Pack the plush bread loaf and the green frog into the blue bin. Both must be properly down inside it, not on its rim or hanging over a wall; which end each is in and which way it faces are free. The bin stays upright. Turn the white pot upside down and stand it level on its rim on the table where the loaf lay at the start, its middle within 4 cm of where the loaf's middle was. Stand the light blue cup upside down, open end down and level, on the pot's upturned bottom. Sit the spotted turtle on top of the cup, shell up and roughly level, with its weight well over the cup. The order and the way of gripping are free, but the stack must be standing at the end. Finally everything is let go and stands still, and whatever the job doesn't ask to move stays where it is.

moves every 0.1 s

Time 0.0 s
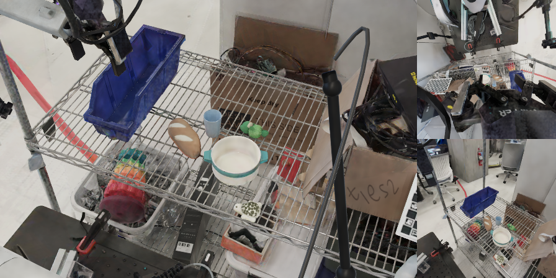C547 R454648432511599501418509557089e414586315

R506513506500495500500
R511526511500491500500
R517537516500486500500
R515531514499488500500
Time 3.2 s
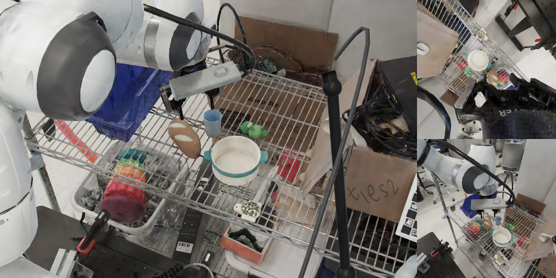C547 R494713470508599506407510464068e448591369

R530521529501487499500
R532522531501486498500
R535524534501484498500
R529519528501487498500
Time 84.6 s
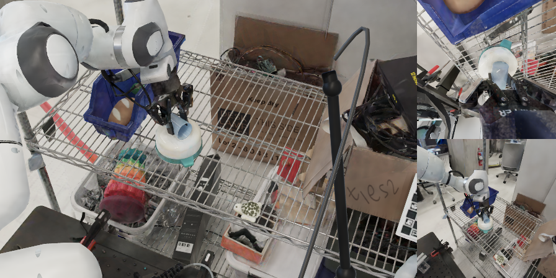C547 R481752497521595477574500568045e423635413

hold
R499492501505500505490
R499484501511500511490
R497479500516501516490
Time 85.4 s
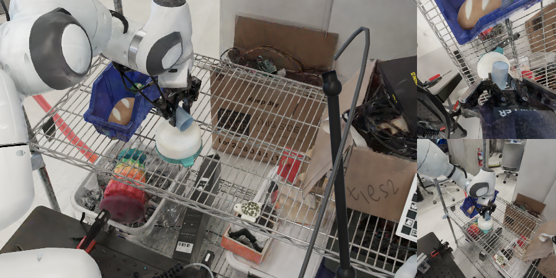C547 R481746499499600503573499569045e432621406

R493494496520501521490
R494496497519501520490
R496496498519502520490
R497495499519502519490
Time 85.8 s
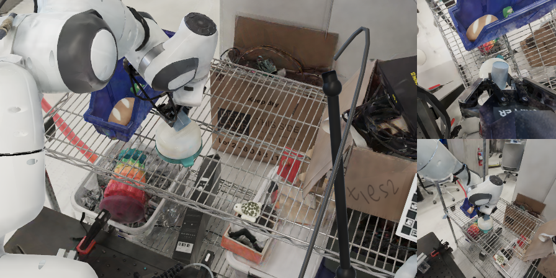C547 R479745499479595522573500569045e442616401

R498495500520502519490
R499495500520502519490
R499495501520502519490
R500496501520502519490
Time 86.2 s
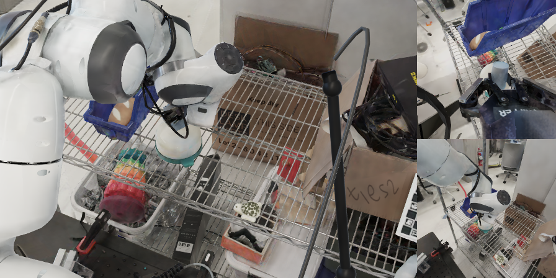C547 R479744499465585539573499568045e451614397

R498495501519501520490
R498495502520501521490
R499496504520501522490
R501498506520501522490
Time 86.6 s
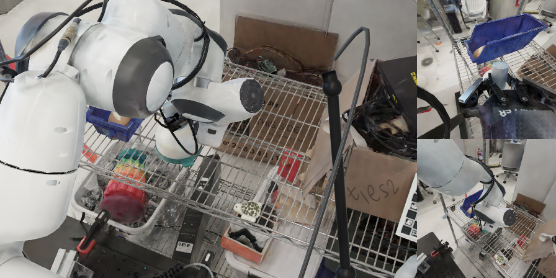C547 R478742498451569553573499569045e461614394

R502501507520502522490
R503503508520502522490
R505505510521502522490
R507510511517502518490
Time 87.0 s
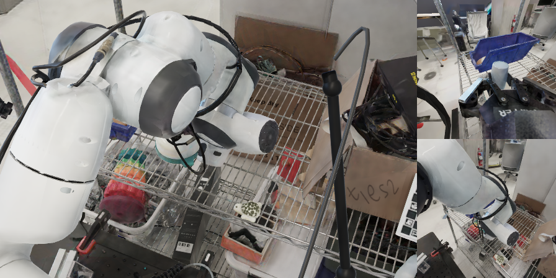C547 R476742496438544565572500569045e471620392

R509513512513503514490
R509514513510503510490
R507513513508503509490
R507512513508502508490
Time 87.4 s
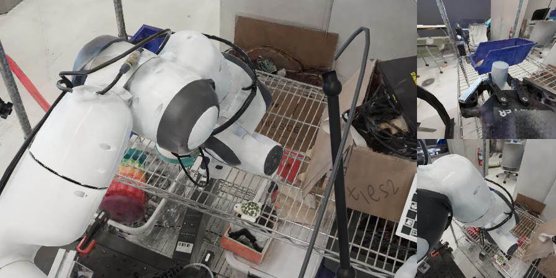C547 R476745497435533568572499569045e477627392

R508512511507502508490
R510511510506503508490
R511509509505503507490
R511506508504503506490
